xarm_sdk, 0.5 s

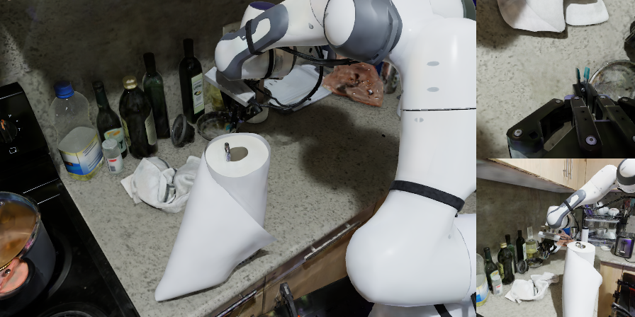R 680 -21 104, 9 18 -98, 90 41 16, 13. Camera -165 379 846, 66 -32 -69, -44 -90 0
arm.set_servo_cartesian([680.0, -21.2, 103.9, 171.0, -7.1, 115.4])
arm.set_gripper_position(126)

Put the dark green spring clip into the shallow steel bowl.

arm.set_servo_cartesian([776.9, -8.5, 49.2, 162.0, -1.7, 116.0])
arm.set_gripper_position(1)
